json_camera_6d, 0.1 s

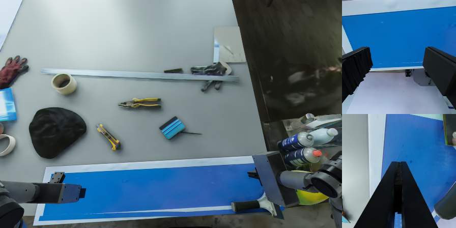R 301 218 636, -4 25 97, 25 94 -24, 0. L -323 250 552, 0 41 91, 100 2 -1, 72. Camera 727, 0 -40 -92
{"right": {"position": [0.301, 0.218, 0.636], "rotation": [0.968, -0.230, 0.103, 0.249, 0.939, -0.237], "gripper": 0.000}, "left": {"position": [-0.323, 0.250, 0.552], "rotation": [0.019, -0.910, 0.413, 1.000, 0.018, -0.006], "gripper": 0.072}}

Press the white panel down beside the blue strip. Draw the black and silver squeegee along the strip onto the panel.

{"right": {"position": [0.319, 0.203, 0.665], "rotation": [0.955, -0.236, 0.181, 0.261, 0.957, -0.128], "gripper": 0.000}, "left": {"position": [-0.323, 0.250, 0.552], "rotation": [0.019, -0.910, 0.414, 1.000, 0.019, -0.005], "gripper": 0.072}}
